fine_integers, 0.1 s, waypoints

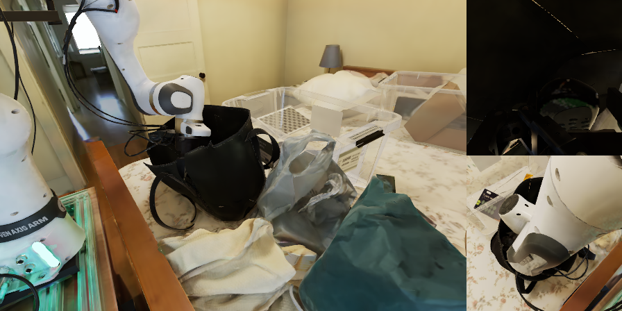R 375 70 78, -31 -24 -92, 54 75 -38, 73. Camera 195 -548 545, 45 74 -51, 84 -54 -4
37508,7017,7764,-9182,-27291,4870,7324

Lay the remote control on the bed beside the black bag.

37469,6994,7869,-9299,-27227,4862,3371
